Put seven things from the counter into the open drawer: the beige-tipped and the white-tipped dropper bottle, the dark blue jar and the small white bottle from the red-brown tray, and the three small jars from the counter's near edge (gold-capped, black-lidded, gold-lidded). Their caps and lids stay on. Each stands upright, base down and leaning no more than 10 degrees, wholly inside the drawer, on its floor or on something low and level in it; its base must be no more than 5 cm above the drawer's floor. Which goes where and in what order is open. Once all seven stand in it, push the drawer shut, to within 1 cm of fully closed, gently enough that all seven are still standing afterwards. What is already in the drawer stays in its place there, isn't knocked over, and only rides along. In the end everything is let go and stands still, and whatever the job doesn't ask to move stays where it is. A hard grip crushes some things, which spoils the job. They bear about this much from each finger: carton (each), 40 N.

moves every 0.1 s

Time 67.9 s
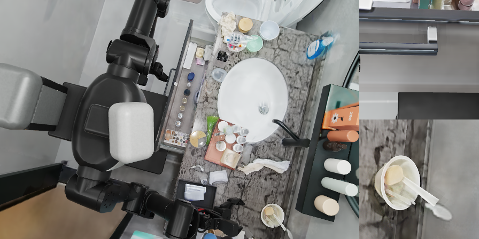C586 R574770163582556488487498401093e454763187 L483855332539587471415546524000e474722384

L553496487499500496500
L552495487499500496500
L552495487499500495500
L553495487499500495500
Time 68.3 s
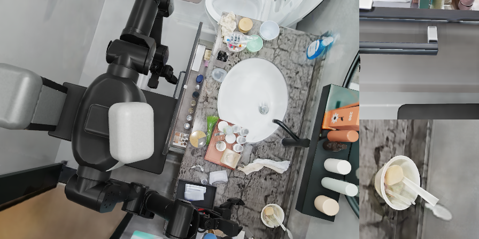C586 R574770163582556488487498401093e454763187 L497856328539587471415546524000e476722384

L553495486499500496500
L553494486499500496500
L553494487499500495500
L547494488499500495500
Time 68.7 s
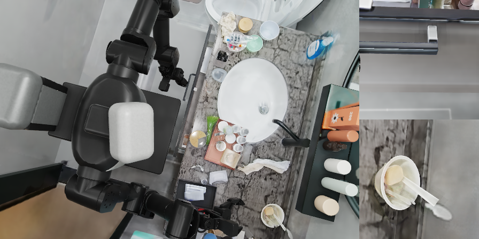C586 R574770163582556488487498401093e454763187 L511856324540587471415547524000e479723383

L542494489499499496500
L534494492499500497500
L528495493499500497500
L524496494500500497500
